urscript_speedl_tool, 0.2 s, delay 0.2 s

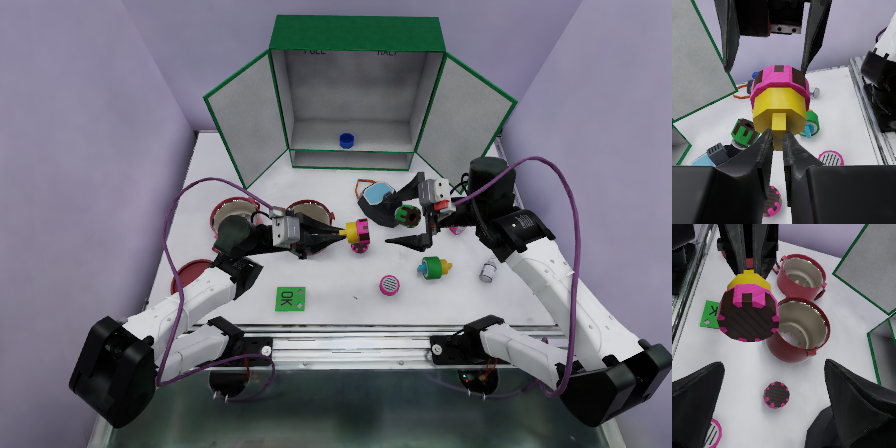R 109 554 321, -98 19 4, -1 -29 96, 81. L 3 570 298, 98 -17 6, 10 24 -97, 9. Camera 850, 0 87 49, 100 0 0

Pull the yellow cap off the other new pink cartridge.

speedl(in_tool([-0.178, 0.050, -0.136, -0.59, -0.25, 0.35]), a=5) # right
rq_move(0) # right
speedl(in_tool([-0.045, -0.065, -0.024, 0.52, -0.64, -0.59]), a=5) # left
rq_move(255) # left
